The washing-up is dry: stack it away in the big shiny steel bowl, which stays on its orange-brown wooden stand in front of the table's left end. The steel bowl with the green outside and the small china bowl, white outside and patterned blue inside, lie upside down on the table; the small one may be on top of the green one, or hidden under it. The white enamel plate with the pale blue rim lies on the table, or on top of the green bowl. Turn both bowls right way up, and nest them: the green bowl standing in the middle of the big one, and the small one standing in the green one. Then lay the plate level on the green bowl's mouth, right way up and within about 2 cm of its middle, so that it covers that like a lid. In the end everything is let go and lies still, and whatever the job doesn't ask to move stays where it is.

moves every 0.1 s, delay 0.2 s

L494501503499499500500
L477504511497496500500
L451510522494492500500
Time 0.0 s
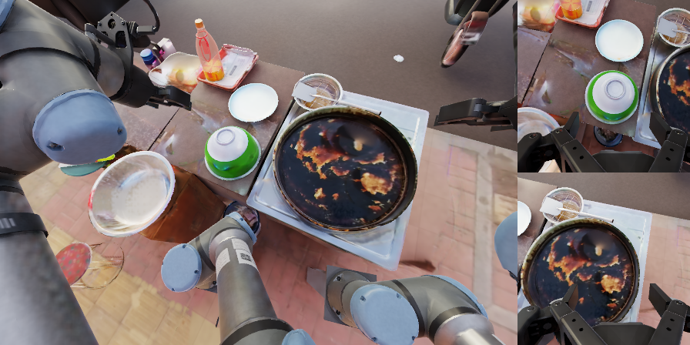C566 R592585312509587549598500481088 L439589339510588546598498483088

L425518530490489499500
L403527533487486499500
L387536531486485499500
L377546525485484498500
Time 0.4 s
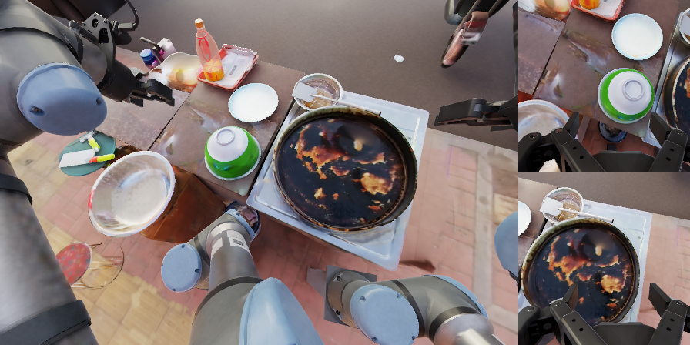C566 R592585312509587549598500481088 L420594347506592539600496493088

L373555516485484497500
L376561505485484497500
L388563496487486497500
L405559489489488497500
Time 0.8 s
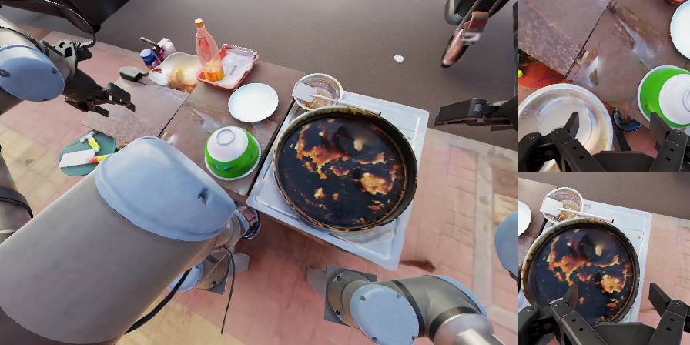C566 R592585312509587549598500481088 L370614355503598519598494516088

L427549488491491497500
L454532490494494498500
L479514496497497499500
L495503499
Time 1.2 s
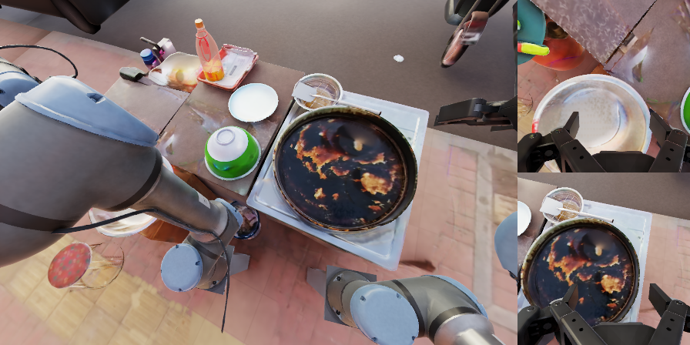C566 R592585312509587549598500481088 L343631352504600508596493529088

hold
hold
hold
R497500504
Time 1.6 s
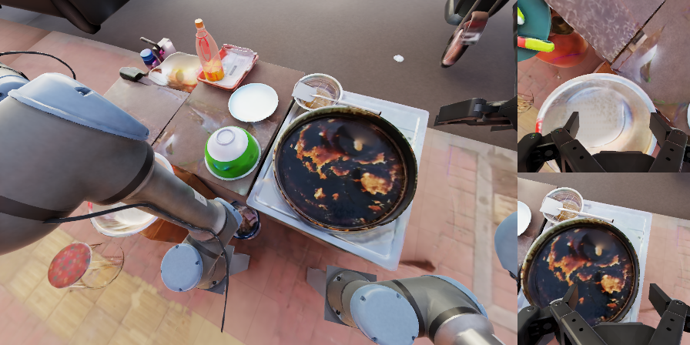C566 R592585312509587549598500481088 L340633351505600507595493530088

R488500515498499501500
R473500532496497502500
R456502548494495504500
R439507561492494505500
R423512569490494505500
R406520573488493504500
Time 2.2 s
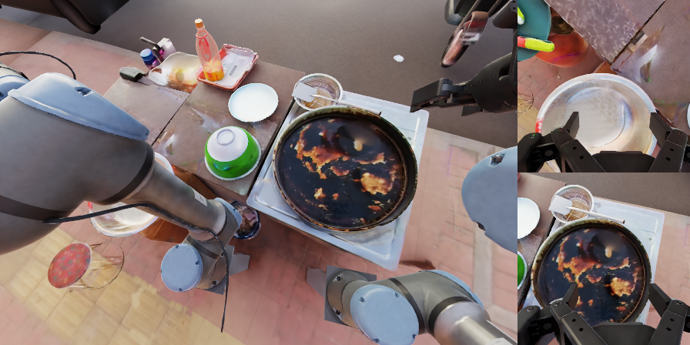C566 R578587327503590543599503486088 L340633351505600507595493530088

R390530572487493503500
R376540567487492502500
R365550557487493501500
R360560544486493500500
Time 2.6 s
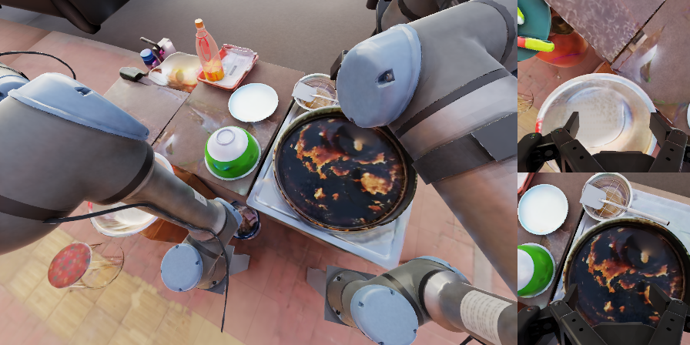C566 R540596353496596528600506494088 L340633351505600507595493530088

R410541524491496500500
R412545514492496499500
R403553507492496498500
R373573503489495497500
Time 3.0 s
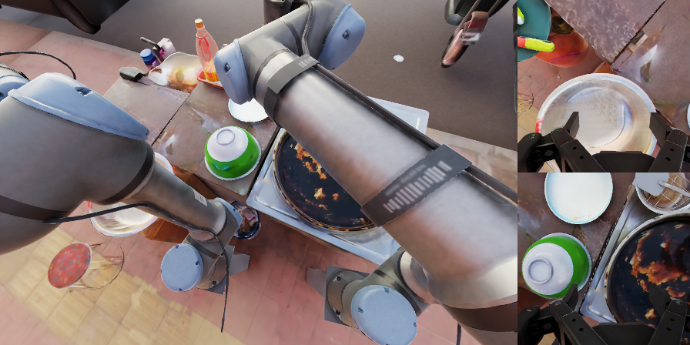C566 R502613365495599516600505499088 L340633351505600507595493530088

R391568494490496496500
R411560488492496497500
R434547487495497497500
R460530490497498498500
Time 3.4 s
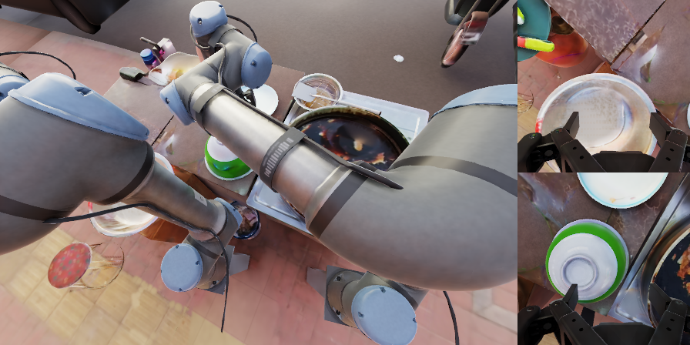C566 R460638364499600503600501505088 L340633351505600507595493530088

R482513496
R496503499
hold
hold
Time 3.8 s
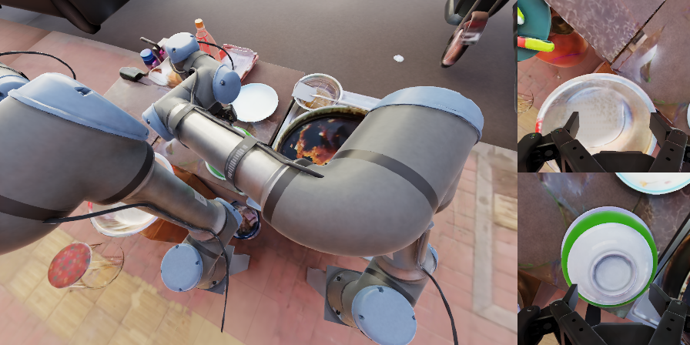C566 R450646361501600500600499507088 L340633351505600507595493530088

hold
R500514500
R502540500
R503551500
R503534500
R502511501
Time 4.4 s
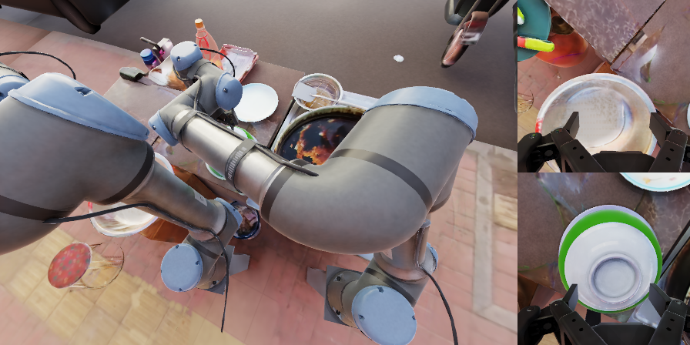C566 R450656361501600500600499507088 L340633351505600507595493530088

hold
hold
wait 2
R500500500500500500460
R500500500500500500460
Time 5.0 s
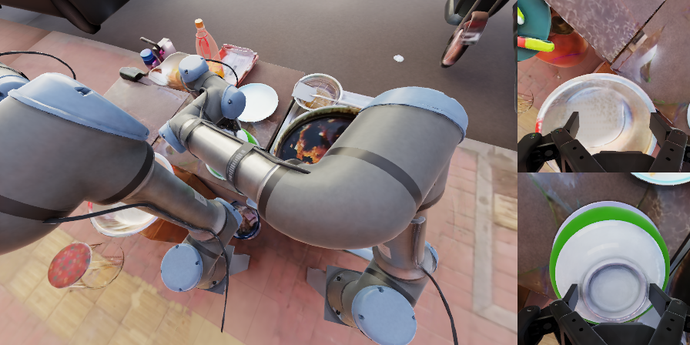C566 R451659361501600500600499507088 L340633351505600507595493530088

R500500500500500500460
R501498499500500500460
R500497500500500501460
R500498499500500500460
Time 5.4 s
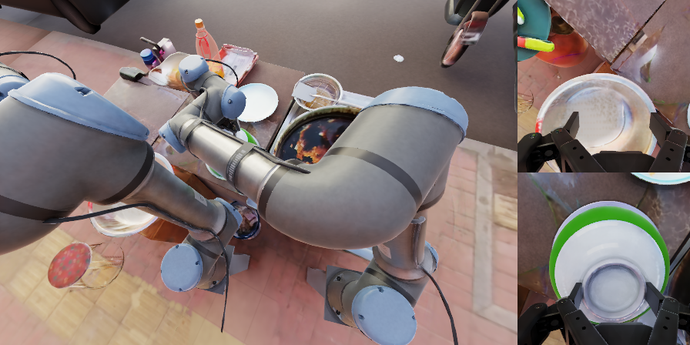C566 R451659361501600500600499507079 L340633351505600507595493530088

R500498500
R500498500
R500498500
R499498500
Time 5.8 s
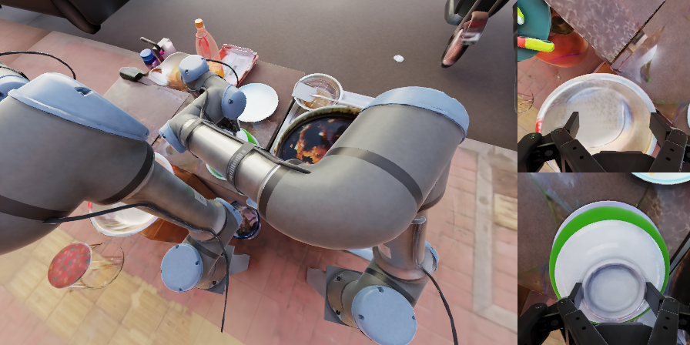C566 R451659361501600500600499507079 L340633351505600507595493530088

R499498500
R499498500
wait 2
R499482501
R499450501
R500436501
R500458500
R501488499
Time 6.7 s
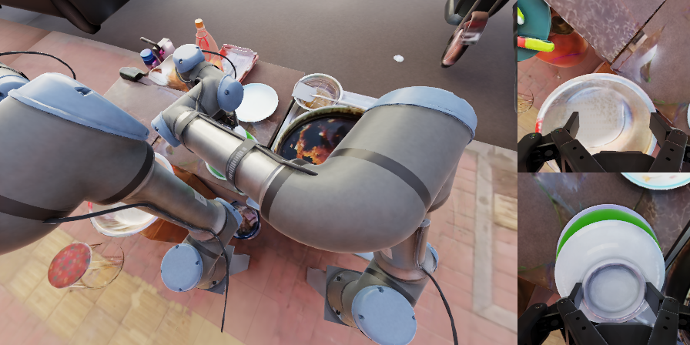C566 R451648361501600500600499507079 L340633351505600507595493530088

hold
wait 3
R510497501
R537485502
R576469502
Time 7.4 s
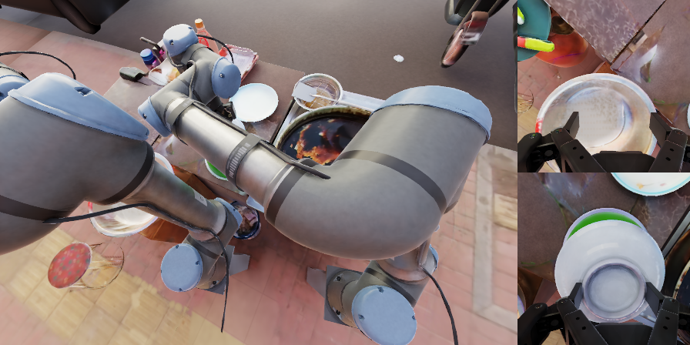C566 R451641361501600500600499507079 L340633351505600507595493530088

R613457495
R638453483
R651455467
R598473474
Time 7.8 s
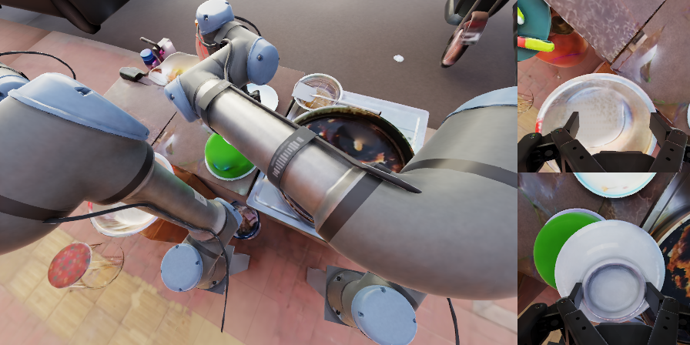C566 R487628359501600500600499507079 L340633351505600507595493530088

R596479463
R601484450
R590485455
R573493455
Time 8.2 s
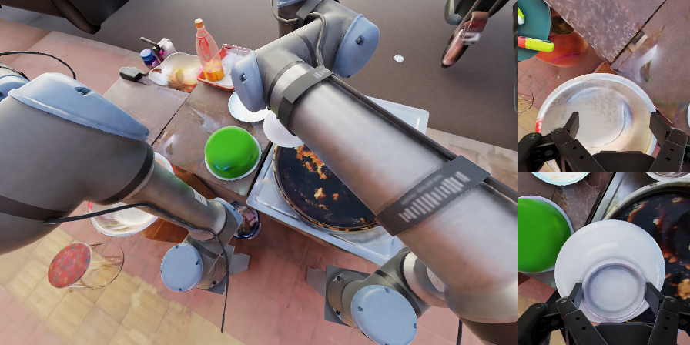C566 R522619348501600500600499507079 L340633351505600507595493530088

R567498452
R576499440
R544500461
R519502483
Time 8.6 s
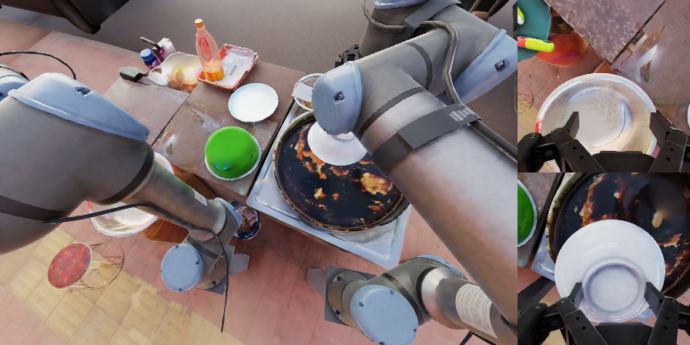C566 R556616327500600500600500507079 L340633351505600507595493530088

R504501496
hold
hold
hold
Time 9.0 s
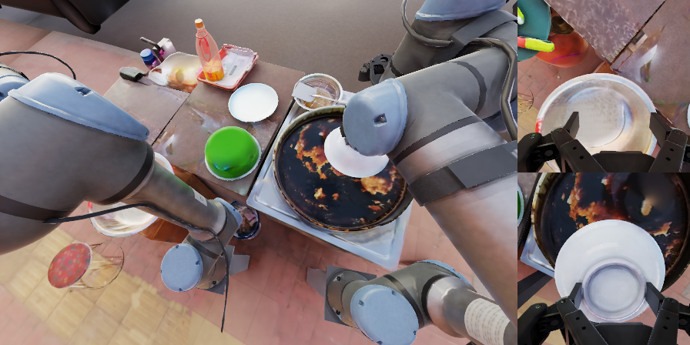C566 R560616323500600500600500507079 L340633351505600507595493530088

L505502505
L518506518498499497500
L539513536496497494500
L561519552492496491500
L582524561490495491500
L598528563486495491500
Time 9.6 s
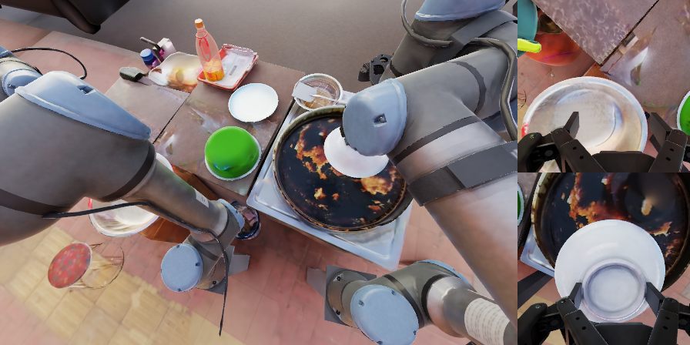C566 R560616323500600500600500507079 L349636359509600504594490533088

L611530558484494493500
L618531551482494495500
L618530539482494498500
L612528528483495500500
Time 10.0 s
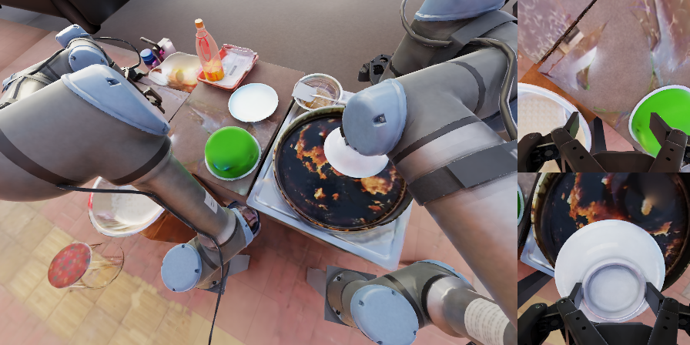C566 R560616323500600500600500507079 L385646381520597487590487541088

L598523517485496502500
L577518509488498503500
L548511504492499502500
L520505501497500501500
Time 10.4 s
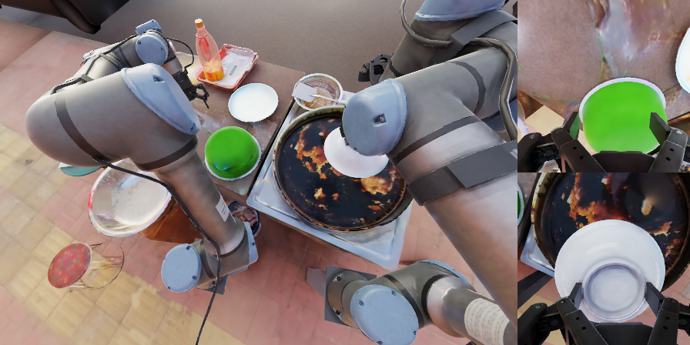C566 R560616323500600500600500507079 L428656392521592467587498549088

L504501500
hold
hold
hold
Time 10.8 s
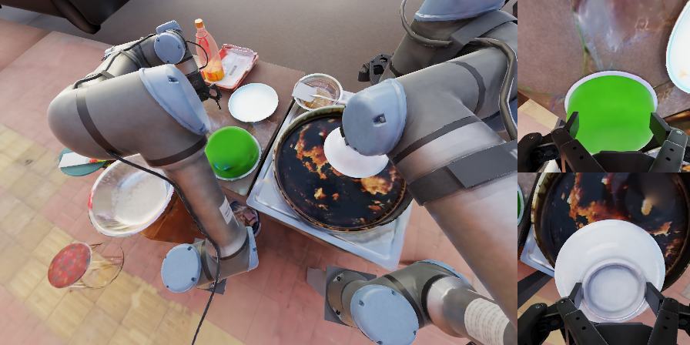C566 R560616323500600500600500507079 L433658392520591464587500549088

L502517500
L505557497
L510591491500502500500
L510585488
L507546492
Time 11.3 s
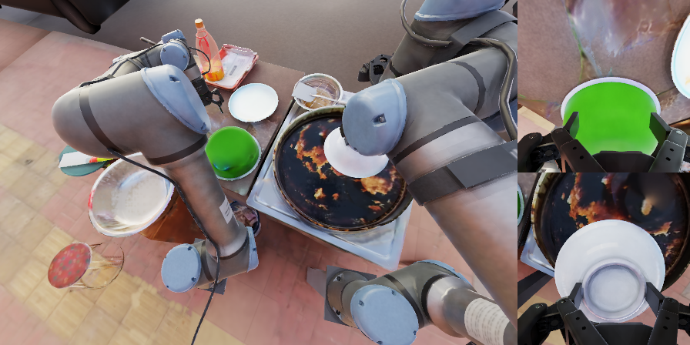C566 R560616323500600500600500507079 L434674391520592465588500548088

L502513497
hold
hold
hold
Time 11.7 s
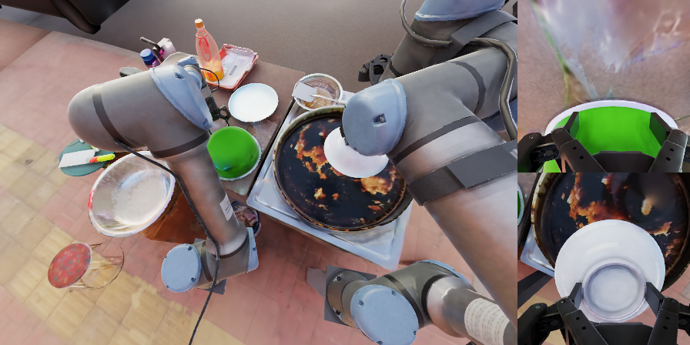C566 R560616323500600500600500507079 L436686389519592465588500547088

L503501493
L513500478
L523499459
L530498446
L528499445
L520499460
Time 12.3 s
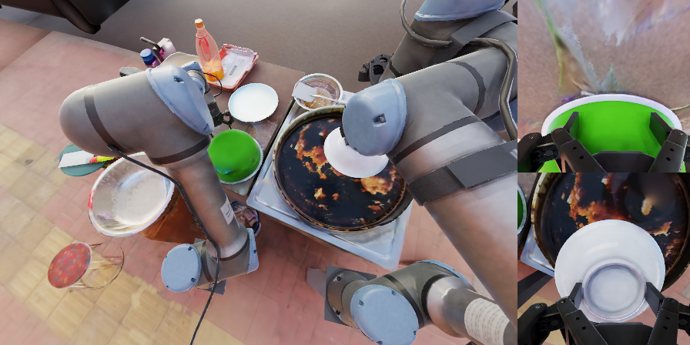C566 R560616323500600500600500507079 L443686376519591464588500547088

L510499481
L503499496
hold
hold
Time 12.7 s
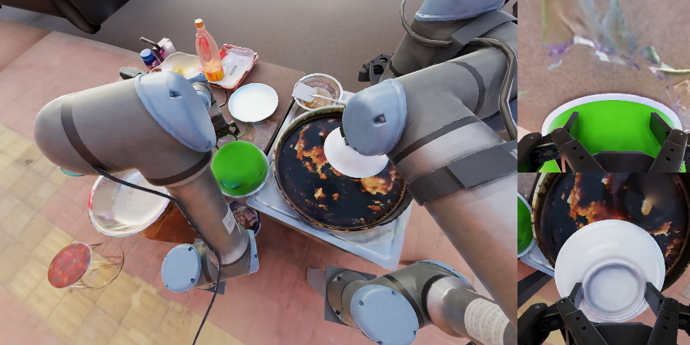C566 R560616323500600500600500507079 L448686366519591464588500547088

hold
L499491502
L499468506
L498437508
L498413506
L500406499
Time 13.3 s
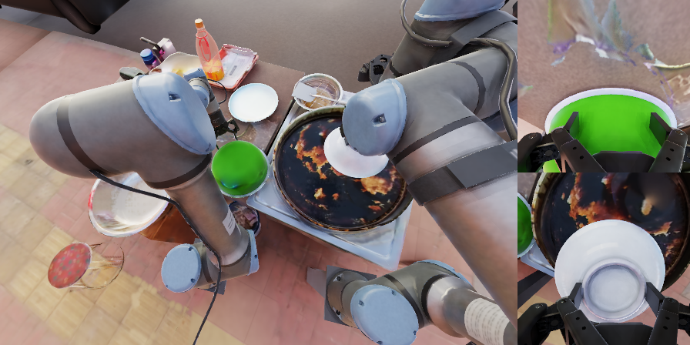C566 R560616323500600500600500507079 L448679367519591464588500547088

L501415494
L501441493
L500472497
L500494499
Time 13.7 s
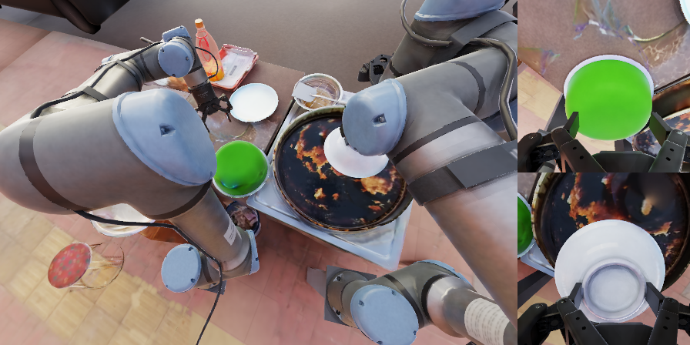C566 R560616323500600500600500507079 L448648367519591464588500547088

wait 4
L500501498499501500500
L500502494498502502500
L500503486496504504500
L499505478494506506500
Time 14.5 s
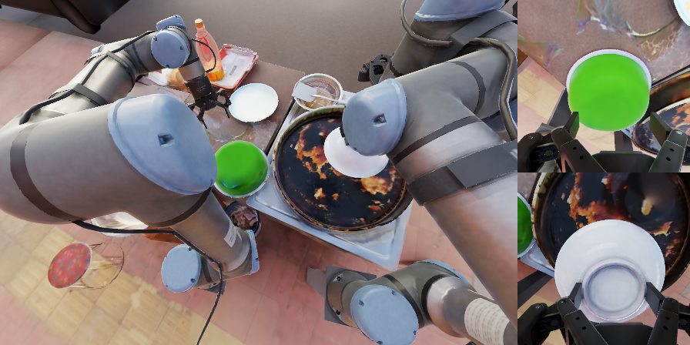C566 R560616323500600500600500507079 L448643366518591463589501546088

L498504470492508508500
L497504464491511510500
L496503459490513512500
L493502455488515513500
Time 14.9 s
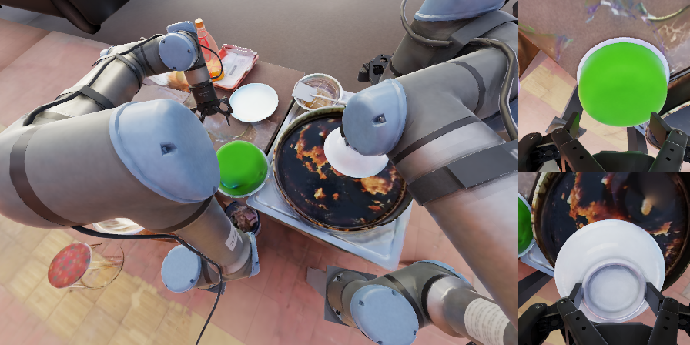C566 R560616323500600500600500507079 L448645356506589454592513537088

L489499452487517515500
L486495452487520517500
L483491454487523518500
L480487457486525519500
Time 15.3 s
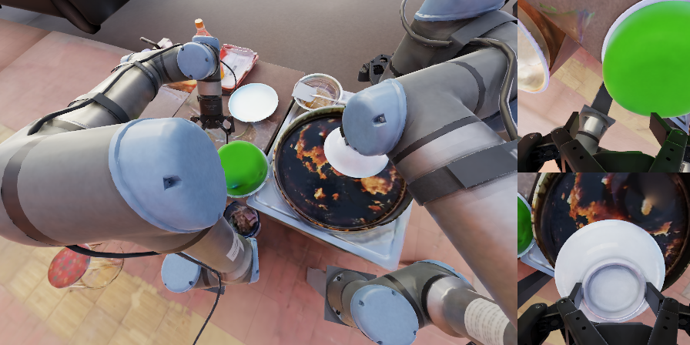C566 R560616323500600500600500507079 L444645339479579443593534513088

L478484462486527520500
L477480468486529520500
L478477476487531521500
L479474485487533521500
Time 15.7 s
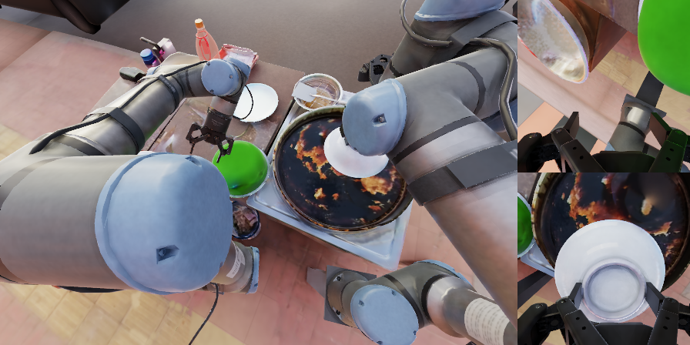C566 R560616323500600500600500507079 L438640326446562442582553480088

L483473494488535521500
L489473503488537520500
L497475510489538519500
L505477517489539519500
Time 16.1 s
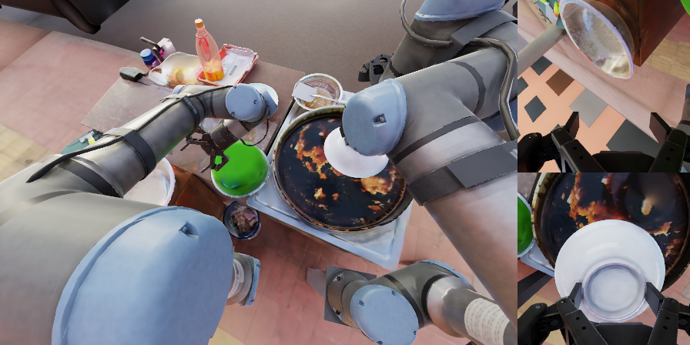C566 R560616323500600500600500507079 L430631321413535465549565442088

L514481521489540518500
L523486524489541517500
L533492524489541515500
L542499523490541514500
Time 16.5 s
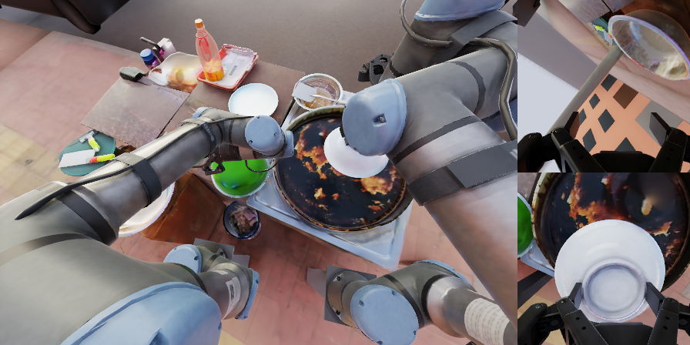C566 R560616323500600500600500507079 L434623328402508517491559420088

L550505519490541512500
L555511513490540512500
L559516507490539510500
L561521499490537510500
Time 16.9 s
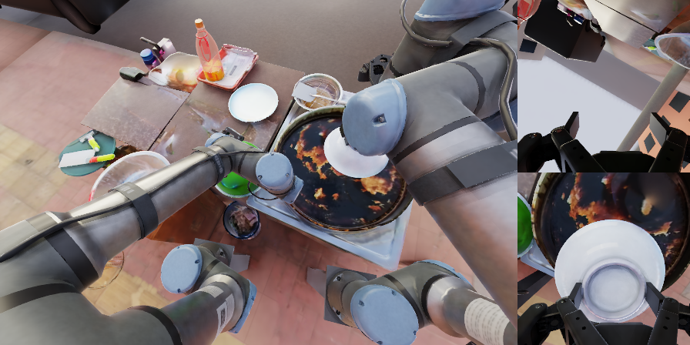C566 R560616323500600500600500507079 L448623334419499558448546428088

L562525493489536508500
L560528486490534507500
L557529480490532506500
L552530475491529505500
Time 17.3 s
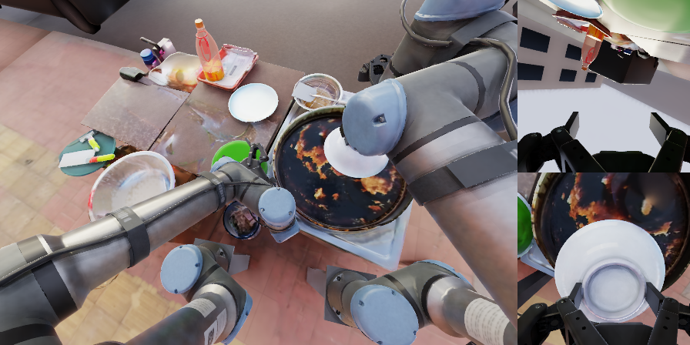C566 R560616323500600500600500507079 L473632333460502591412528461088

L546529472491526505500
L540528471491524504500
L534525472492521504500
L527522474494517503500
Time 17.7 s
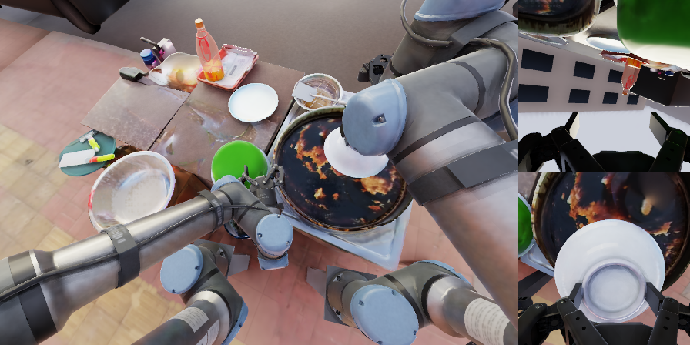C566 R560616323500600500600500507079 L491643324493511599402519491088

L521518478495513502500
L514514483496510502500
L509508490497506501500
L504504495
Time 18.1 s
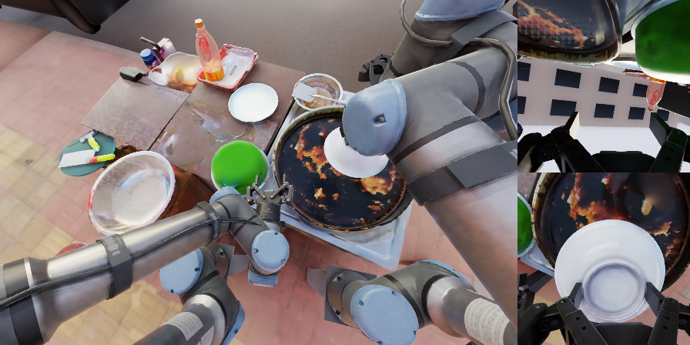C566 R560616323500600500600500507079 L499649316509518598402517506088

L501501499
hold
hold
hold
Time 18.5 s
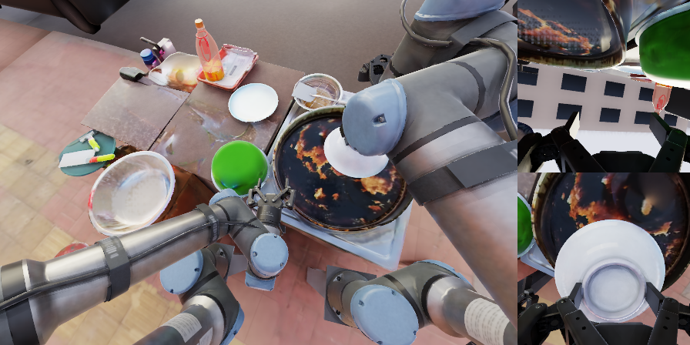C566 R560616323500600500600500507079 L500651314513520597402516510088

hold
L500502500500500499500
L499508501498498496500
L497516502497496491500
L494523504495494487500
L492529504494493484500
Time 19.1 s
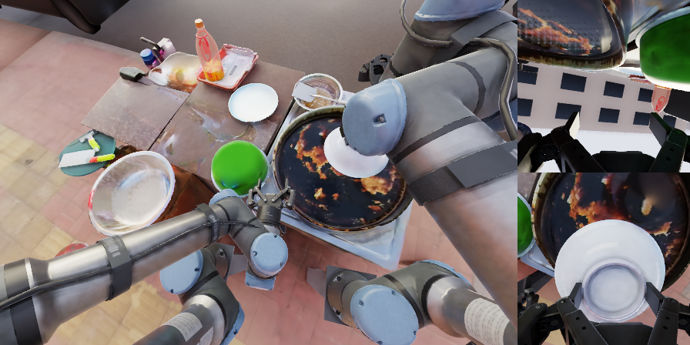C566 R560616323500600500600500507079 L500652314512520597402519508088

L489534503492491481500
L488538502492490479500
L486539501492488477500
L485540500493488478500
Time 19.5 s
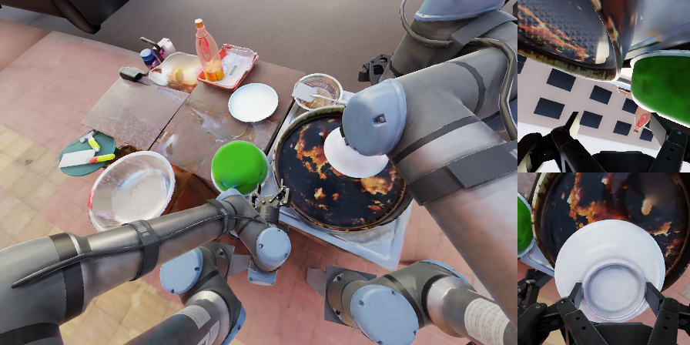C566 R560616323500600500600500507079 L496665316507527596410543495088

L484538498493487478500
L484536497494488480500
L485531497494488481500
L487526497496490485500
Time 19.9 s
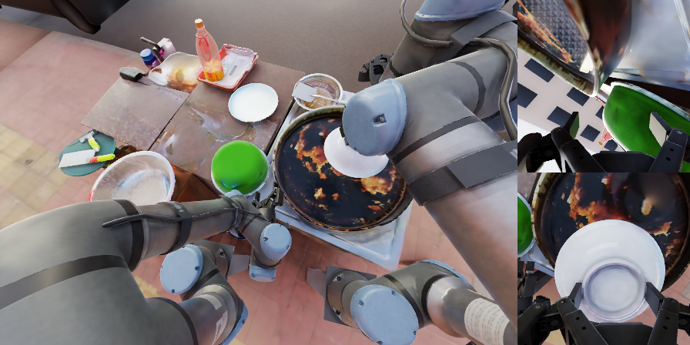C566 R560616323500600500600500507079 L491679315501535594427565477088

L490520497497492488500
L493512498498495493500
L496505499499498497500
hold
